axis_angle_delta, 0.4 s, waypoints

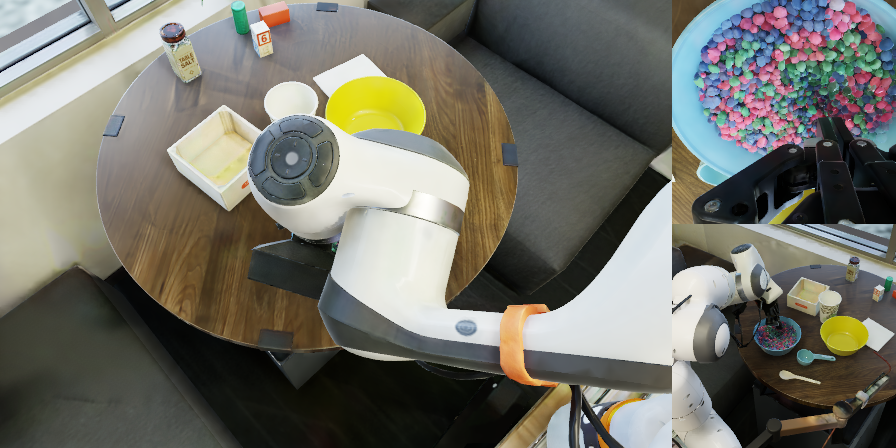R 490 141 82, 18 -27 -95, 84 54 0, 5. Camera 264 332 666, 35 -30 -89, -64 -77 0

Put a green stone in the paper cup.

position: -0.2 0.3 0.4; rotation: 0.78 0.56 0.27 7.3; gripper: 0.0
